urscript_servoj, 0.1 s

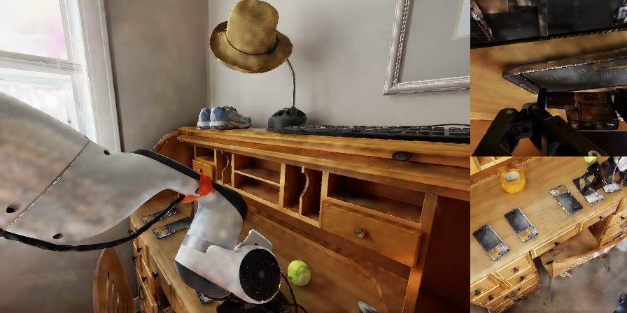R joints -70 65 37 -87 25 134 -117, 625 -318 196, 52 58 -63, -74 67 0, 69. Camera 232 -642 638, 78 60 -19, 61 -79 0
servoj([-1.2143, 1.1268, 0.6509, -1.5130, 0.4393, 2.3401, -2.0442])
rq_move(47)

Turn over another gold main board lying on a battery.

servoj([-1.2143, 1.1257, 0.6509, -1.5135, 0.4393, 2.3401, -2.0407])
rq_move(169)
